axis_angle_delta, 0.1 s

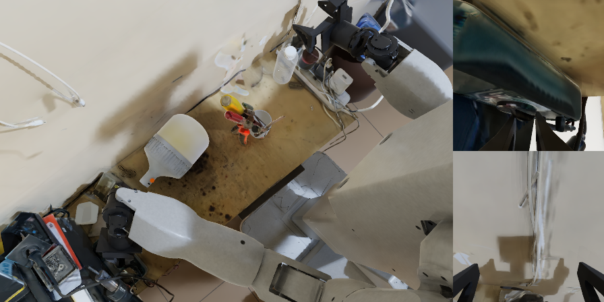R 452 -249 178, 93 -1 -36, -2 -100 0, 89. L 356 513 58, -32 55 -77, -72 -67 -18, 18. Camera 241 255 970, 14 -14 -98, -70 -71 0

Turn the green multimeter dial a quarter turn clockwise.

right gripper: 9.0
left position: -0.2 0.0 -0.6; rotation: 0.03 0.62 -0.79 8.3; gripper: 1.4
